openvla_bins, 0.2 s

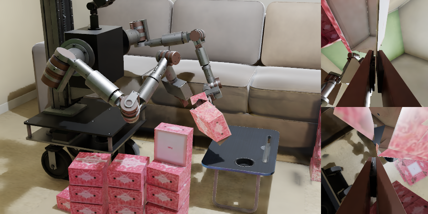R 117 -18 1831, 40 71 58, 59 29 -76, 0. L 246 -26 1943, -7 29 -95, 91 -37 -18, 3. Camera 1142, 0 -94 -34

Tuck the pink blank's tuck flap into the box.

128 133 136 128 128 126 0 128 128 128 128 128 128 0
